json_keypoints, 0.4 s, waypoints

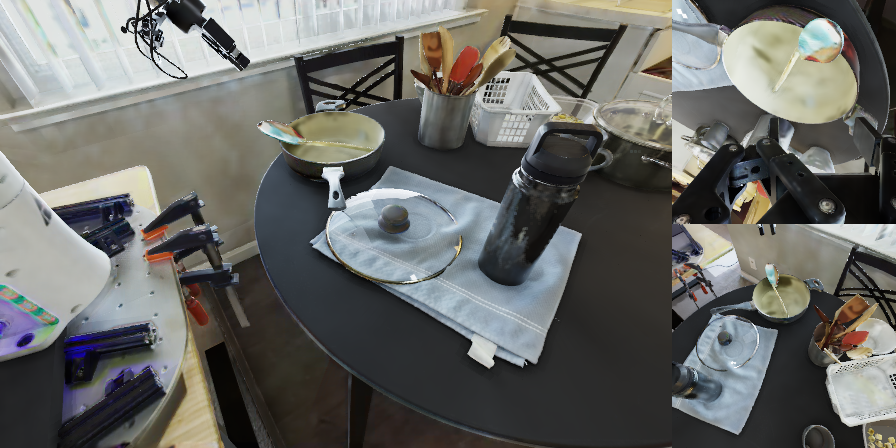R 402 383 246, 56 -34 -75, 9 93 -35, 62. Camera 210 -402 481, 33 65 -69, 87 -49 -4
{"arm": {"points": [334.2, 423.8, 336.9, 398.2, 344.9, 260.9, 405.2, 421.5, 231.8]}}

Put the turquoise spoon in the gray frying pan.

{"done": true}
